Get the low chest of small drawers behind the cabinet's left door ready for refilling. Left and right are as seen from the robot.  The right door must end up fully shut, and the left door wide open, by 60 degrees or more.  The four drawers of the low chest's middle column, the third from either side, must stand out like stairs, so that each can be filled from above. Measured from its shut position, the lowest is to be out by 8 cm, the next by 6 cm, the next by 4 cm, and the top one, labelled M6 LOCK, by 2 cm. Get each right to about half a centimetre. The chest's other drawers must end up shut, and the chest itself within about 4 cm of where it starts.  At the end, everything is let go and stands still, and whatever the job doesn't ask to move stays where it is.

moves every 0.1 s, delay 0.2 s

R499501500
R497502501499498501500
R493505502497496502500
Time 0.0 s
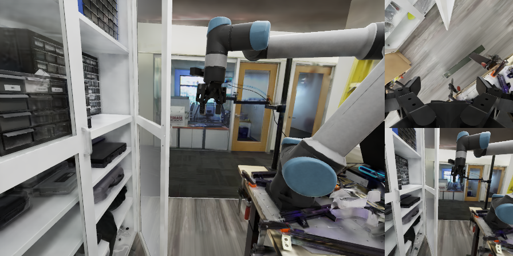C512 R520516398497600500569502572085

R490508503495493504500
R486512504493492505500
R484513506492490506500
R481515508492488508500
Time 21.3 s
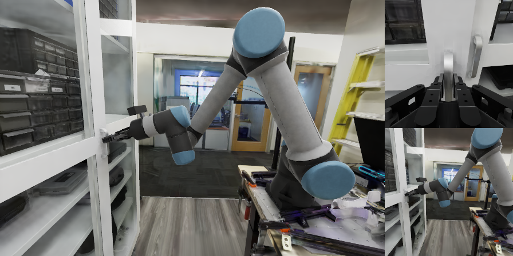C512 R427541393407534511512500599013

R516499497500503500490
R517499497500503500490
R518499497500504500490
R517499497500504500490
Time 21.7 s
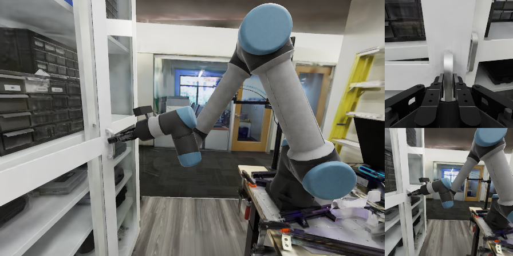C512 R433541392407534514515500599013

R516499497500503500490
R517499496500503500490
R517499496500503500490
R516498496500504500490
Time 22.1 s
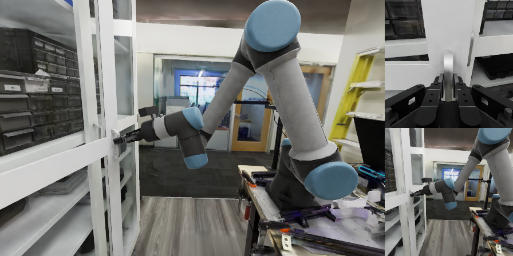C512 R439541391408534518519500598013

R516498496500503500490
R517498496500504500490
R518498495500503500490
R516498496500503500490
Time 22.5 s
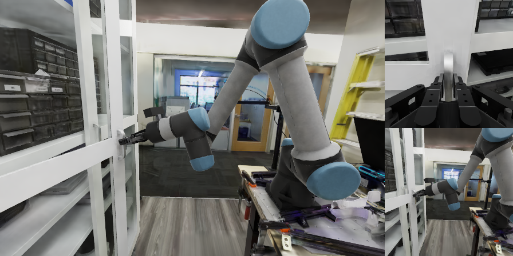C512 R443541390409535522523500597013

R516498495500503501490
R516498495500504501490
R517498495500504501490
R516498495500503500490
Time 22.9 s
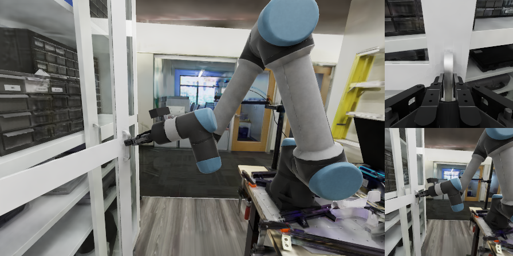C512 R449541388410535526527500596013

R516498495500503500490
R516498494500503500490
R517498494501503500490
R515498494501503500490
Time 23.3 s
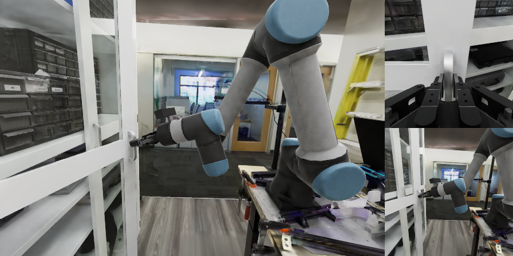C512 R454541386411535529531500595013

R515498494500503500490
R516498494500503501490
R517498493500503501490
R516498494500503501490
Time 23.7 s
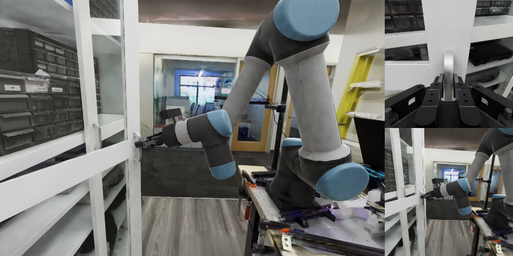C512 R459541384412535533535500594013

R514498494500503500490
R512498495500503500490
R511498495
R510498495500502501490
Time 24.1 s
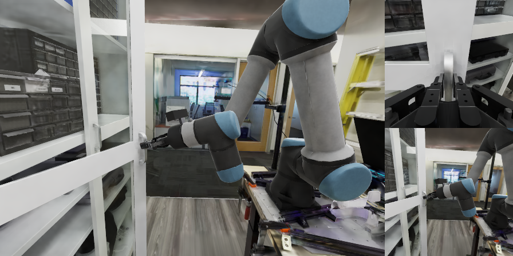C512 R465541382413534536539500592013

R510498496
R509498496500502500490
R507498497
R506498497
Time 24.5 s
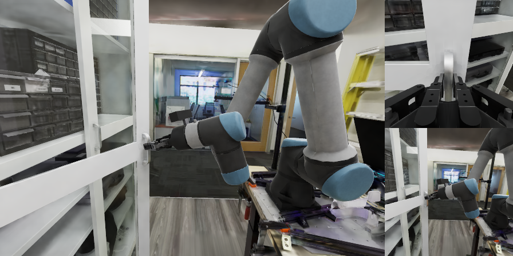C512 R468541380414534539541500591013

R506498497500501501490
R506498497
R506498497
R505498498500501500490
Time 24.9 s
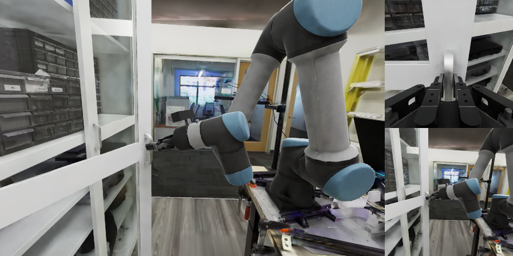C512 R470541380415535540542500591013

R505498498
R505498498
R504498498
R504498498
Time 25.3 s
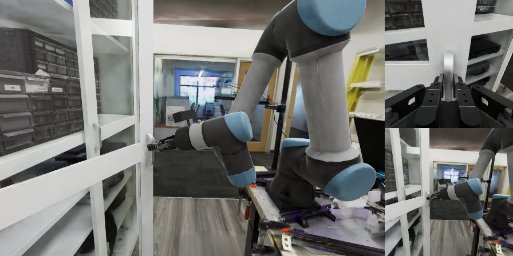C512 R471541379416535541544500590013

R504498498500501501490
R504498498
R504498498
R503498499
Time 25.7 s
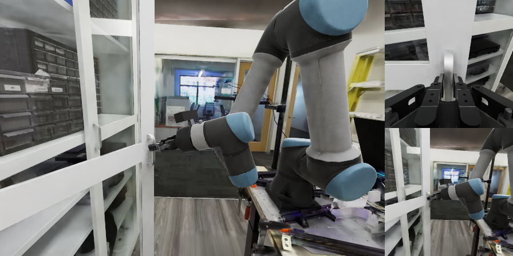C512 R472541378416535541544500590013

R503498498
R503498498500501500490
R504498498
R504498498
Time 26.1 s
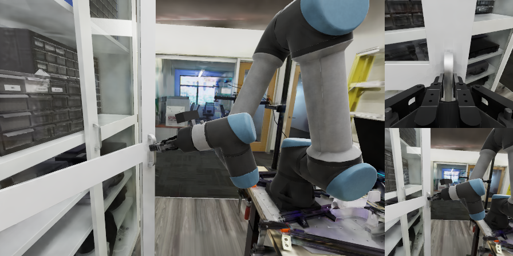C512 R473541378416534542545500589013

R503498499
R502498499
R502498499
R501498499
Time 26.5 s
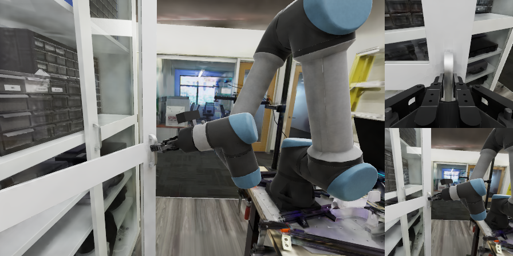C512 R474541377416535542545500589013

R501498500
R501498500
R501498500
R500498500
R500498500
R500498500
R500498500
R499498501
R499498501
R500498500
R500498500
R500498500
R499498501
R499498501500501501518
R499498500500500501518
R499498501500501501518
R499499501500500500510
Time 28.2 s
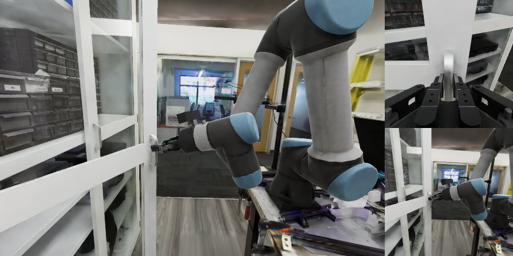C512 R474541377416534543546500589020

hold
R500502499
R501503499
R501503500
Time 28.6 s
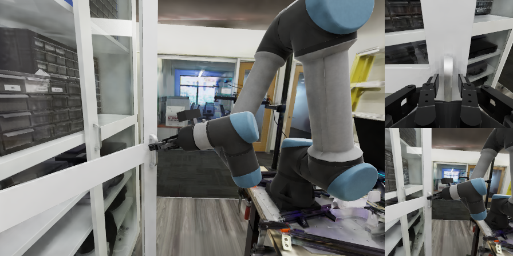C512 R474540377416534543546500589030

R500503500
R500502500
R500502500
R506500497500498499500
R511499495500496499500
R514498493499495499500
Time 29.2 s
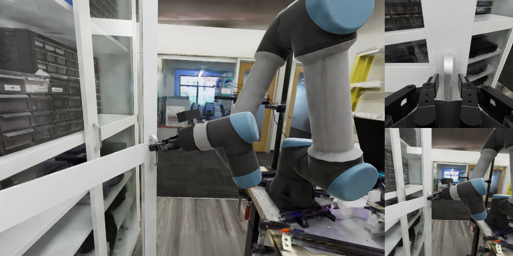C512 R474540377416534543545500589030

R513497498499490498500
R513496502499485497500
R511496509500481496500
R509497511499480497500
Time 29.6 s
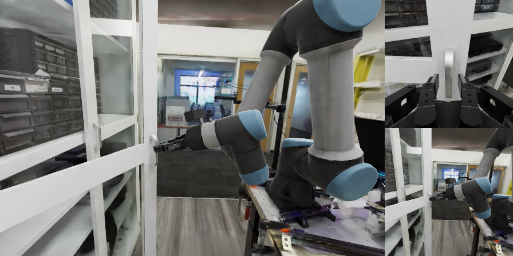C512 R479540376413537532534500594030

R505498510500486498500
R505498510500487498500
R504498511500487497500
R504497512500487497500
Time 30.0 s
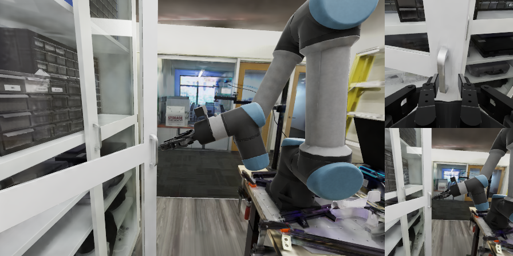C512 R482539379410540515516499599030

R502497512499485497500
R501498513500483497500
R501498511500486498500
R499498509501486498469
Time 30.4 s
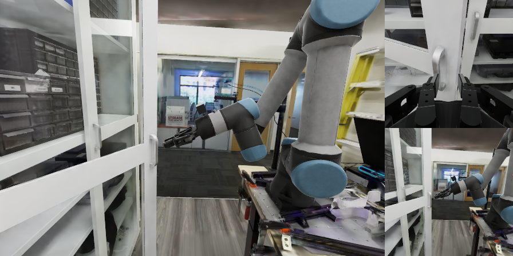C512 R483539384411545496495500600030

R498498510501485496469
R498497511501487497470
R495496510501487498485
R493497510502486498500
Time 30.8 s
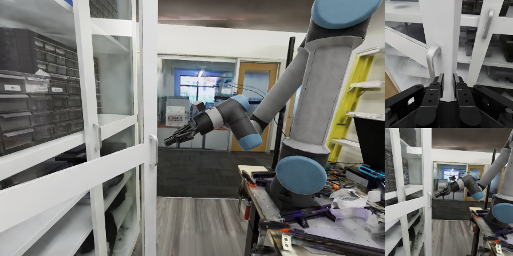C512 R482539388415549480477500597001

R493496510502486498500
R493495509502486498500
R491496510502485497499
R491495510502486498499
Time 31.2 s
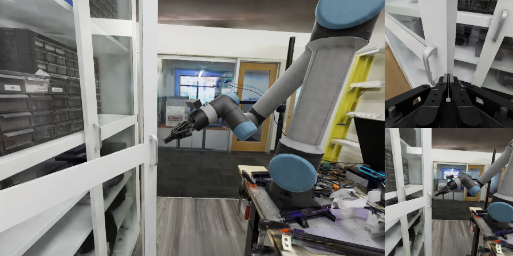C512 R480539390421552468462500593001

R490495508502486498499
R489495508502484498499
R490495507502486498499
R490497506502488498499
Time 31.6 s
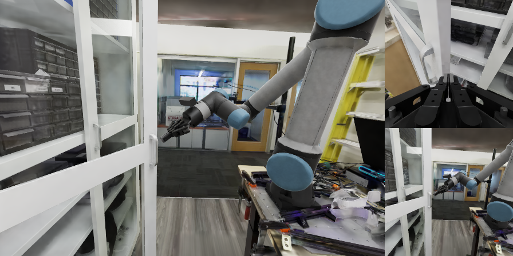C512 R477538393431555454445500583001

R488497505502488498499
R485496505503486498499
R485496503503486499499
R485497502503487498499
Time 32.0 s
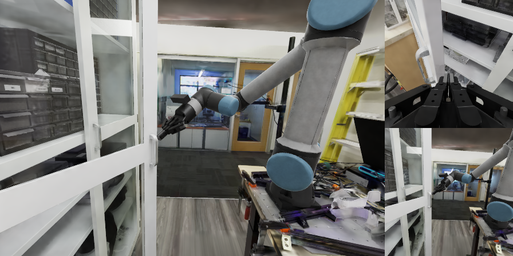C512 R473537395441558445432500573001

R485498502503487498499
R485498500503486498499
R485498498503485498499
R486497498502486498499
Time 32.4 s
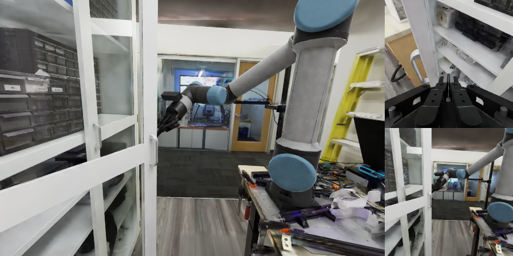C512 R468536396450561439422500563001

R487498495502486499499
R488499492501486500499
R488500490501487500499
R490500490500488500499
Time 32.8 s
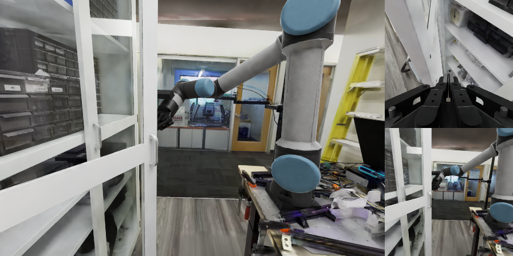C512 R463535394465564432411500546001

R491500488500488500499
R491500488500488500499
R495500487501488500499
R499500486501489500499
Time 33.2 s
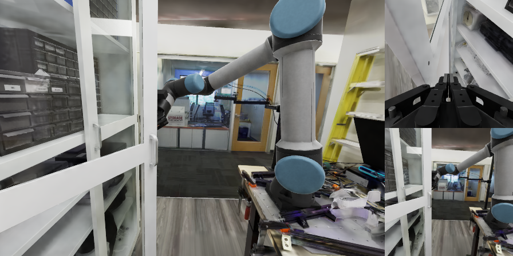C512 R460535390476564427405500532001

R504500489500493500499
R505500494
R507500497
R507499497
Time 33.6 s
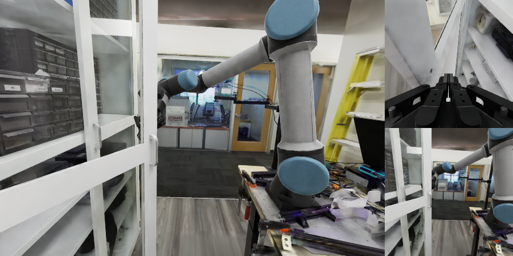C512 R460535386483564425403500523001

R508498497
R508498497
R509498496
R510498495500501500499
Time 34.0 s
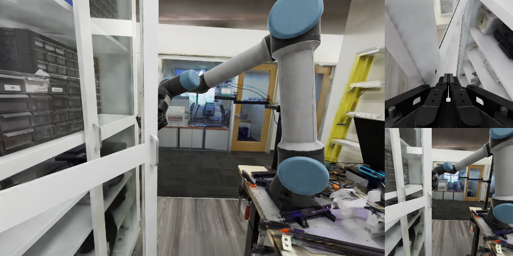C512 R463535385483564425403501523001

R513497495500502501499
R515496494500503501499
R510497496
R510497495
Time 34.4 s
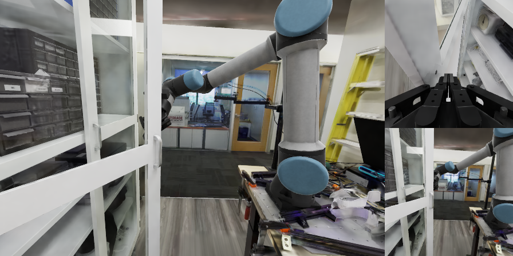C512 R466535383482564425403500524001

R511498494501501500499
R515497492500502500499
R515497493500503500499
R515496493
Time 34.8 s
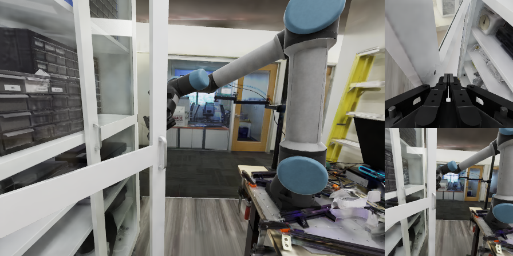C512 R470534381480564426403500526001

R515497492500502500499
R514497492500502500499
R515497492
R510497495
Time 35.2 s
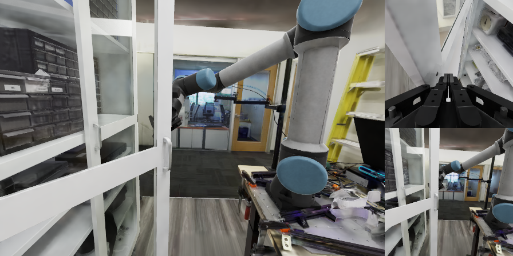C512 R476533378478564426404500529001

R510497495500502500499
R510498494
R514497491500503500499
R514497491
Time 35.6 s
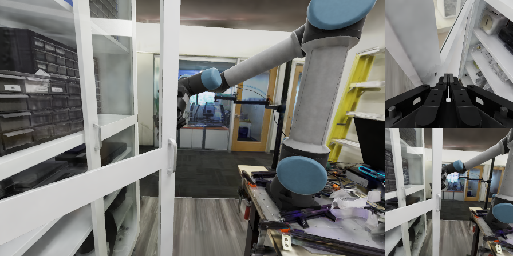C512 R479533376477564427405500530001

R515497491500503500499
R514497491
R514497491500503500499
R514497491
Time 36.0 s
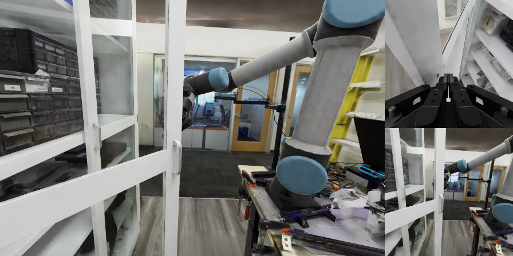C512 R484532373475564428406501533001

R510498494
R509498493500501501499
R510498492500502500499
R513497489500503500499
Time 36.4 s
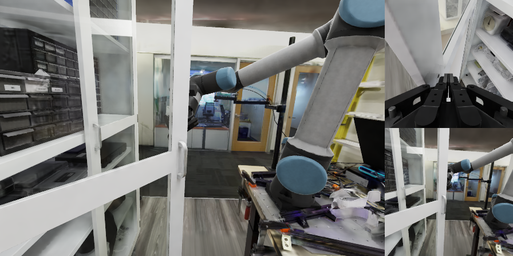C512 R489531370473564428406500535001

R513497490
R513498490500502501499
R514498489500502500499
R514497489
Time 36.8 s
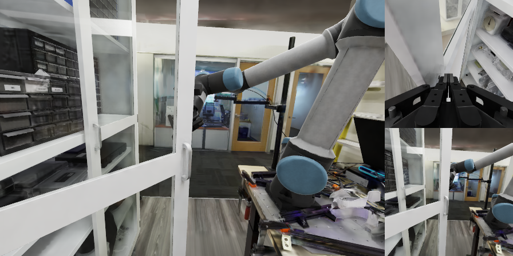C512 R493530367471564429407500538001

R514497489500502500499
R509498493
R509499492500502500499
R509498491
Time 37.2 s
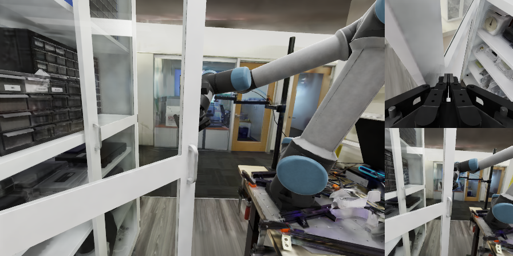C512 R498530363469564430408500540001

R512498488500502500499
R512497488500502500499
R513498488500503500499
R513497488
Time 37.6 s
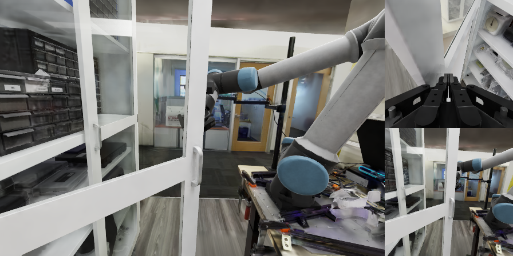C512 R501529361468564430409500542001

R513498488500502500499
R513497488500502500499
R509499492
R508498492
